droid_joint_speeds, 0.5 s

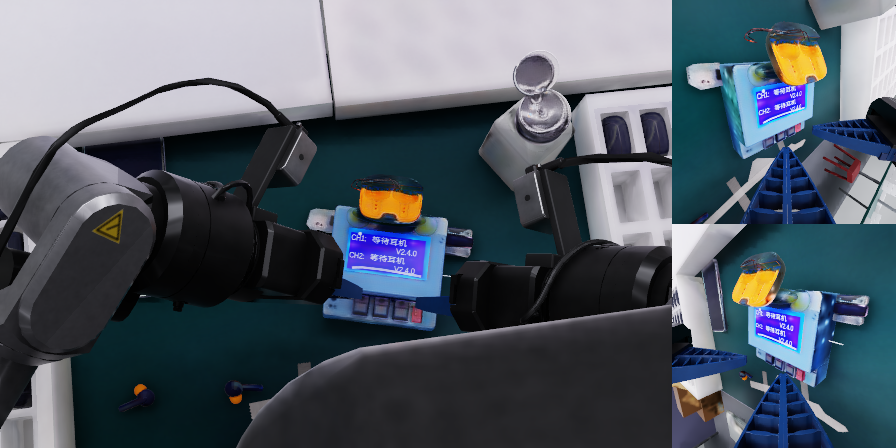R joints 16 -21 7 -127 128 -76 112, 222 -79 68, 22 64 -73, -10 -73 -67, 0. L joints -20 26 -29 -105 -113 -81 -114, 241 -11 76, -15 -64 -75, -20 -72 66, 0. Camera 136 16 864, 21 -3 -98, -14 -99 0

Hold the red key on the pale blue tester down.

[-0.01, -0.09, 0.05, 0.00, -0.02, 0.07, 0.05, 1.00, -0.03, 0.03, -0.07, 0.06, 0.05, 0.07, 0.02, 1.00]
